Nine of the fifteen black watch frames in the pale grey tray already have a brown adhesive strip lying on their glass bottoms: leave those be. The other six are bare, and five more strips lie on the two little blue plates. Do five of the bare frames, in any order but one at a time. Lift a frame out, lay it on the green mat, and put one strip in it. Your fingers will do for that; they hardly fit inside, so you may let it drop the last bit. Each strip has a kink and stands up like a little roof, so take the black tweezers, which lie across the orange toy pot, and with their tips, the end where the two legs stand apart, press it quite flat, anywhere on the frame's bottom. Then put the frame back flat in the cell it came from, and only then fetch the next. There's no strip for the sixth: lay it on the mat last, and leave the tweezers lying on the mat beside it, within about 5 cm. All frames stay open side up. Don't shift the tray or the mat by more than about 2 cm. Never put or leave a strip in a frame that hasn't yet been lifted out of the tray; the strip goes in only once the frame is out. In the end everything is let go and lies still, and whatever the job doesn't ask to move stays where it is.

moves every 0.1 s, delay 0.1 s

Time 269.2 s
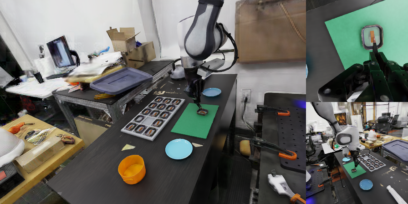C527 R530596413501600497426499433010e586443367

R500508500504490504490
R500508500504486504490
R500508500503483503490
R500508500503481503490
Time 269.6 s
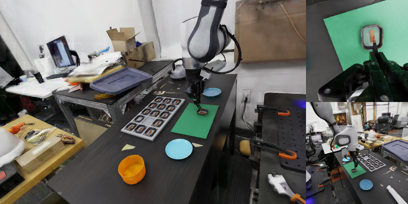C527 R529597412498600500431498428010e586443367

R501507500502486502490
R501507501502490502490
R502507501502494502490
R501507502502495502490
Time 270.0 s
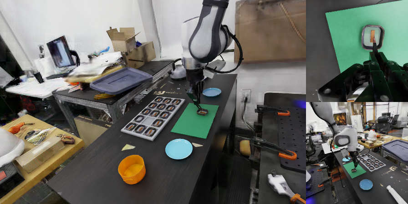C527 R529597412497600500439498421010e587443367

R501507502502496501490
R501507502502496501490
R501507501502497501490
R501506501
